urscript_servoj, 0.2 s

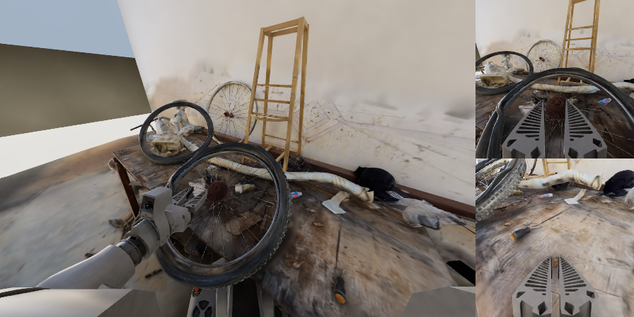R joints -162 12 47 -138 25 -4 45, -55 -410 31, 71 10 -70, 10 -99 -4, 17. L joints 133 8 -14 -169 -14 31 -11, 250 175 222, 93 -26 -26, -27 -96 1, 50. Base. Camera -117 26 578, 87 0 -50, 0 -100 0
servoj([-2.8197, 0.2044, 0.8208, -2.4077, 0.4297, -0.0716, 0.7886]) # right
rq_move(220) # right
servoj([2.3214, 0.1483, -0.2425, -2.9523, -0.2510, 0.5431, -0.1871]) # left
rq_move(149) # left
set_base([0.000, 0.000, 0.0000])

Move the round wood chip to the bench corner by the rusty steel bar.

rq_move(232) # right
rq_move(148) # left
set_base([0.000, 0.000, -0.0005])
